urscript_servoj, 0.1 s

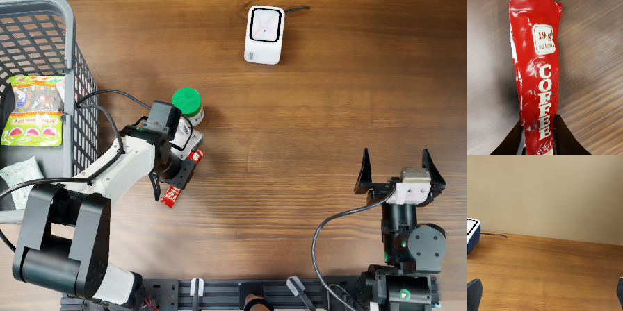R joints -4 0 0 0 0 -9, 244 -272 200, 100 -8 1, -8 -98 17, 101. L joints -14 97 49 -39 9 12, 261 152 19, 2 -18 -98, -48 -86 15, 17. Camera 30 29 904, 30 0 -95, -2 -100 -1
servoj([-0.0774, 0.0067, 0.0072, 0.0038, -0.0035, -0.1612]) # right
rq_move(0) # right
servoj([-0.2515, 1.6888, 0.8606, -0.6881, 0.1581, 0.2117]) # left
rq_move(212) # left

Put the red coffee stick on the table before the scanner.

servoj([-0.2529, 1.6818, 0.8710, -0.6884, 0.1506, 0.2129]) # left
rq_move(221) # left
